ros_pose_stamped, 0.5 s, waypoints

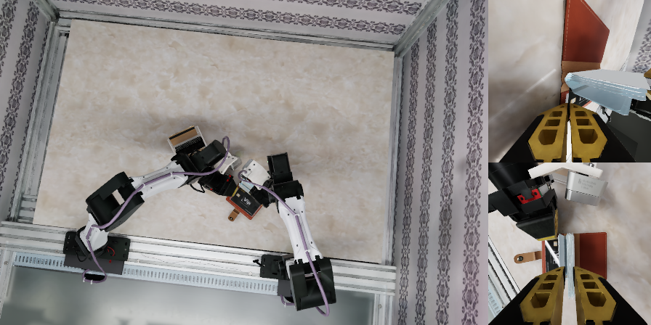R 226 -167 78, 9 41 -91, 83 -54 -16, 10. L 215 -92 17, -27 -65 -71, -28 -65 71, 0. Camera 55 -150 1451, 18 2 -98, 11 -99 0
right_pose: {position: {x: 0.2258, y: -0.1673, z: 0.0782}, orientation: {x: -0.866, y: -0.451, z: -0.139, w: 0.166}}
right_gripper: {position: 0.0101}
left_pose: {position: {x: 0.2146, y: -0.0924, z: 0.0171}, orientation: {x: 0.906, y: -0.184, z: -0.070, w: 0.375}}
left_gripper: {position: 0.0000}

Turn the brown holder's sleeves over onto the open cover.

right_pose: {position: {x: 0.2333, y: -0.1704, z: 0.0794}, orientation: {x: -0.862, y: -0.457, z: -0.133, w: 0.175}}
right_gripper: {position: 0.0110}
left_pose: {position: {x: 0.2122, y: -0.0869, z: 0.0117}, orientation: {x: 0.913, y: -0.176, z: -0.076, w: 0.360}}
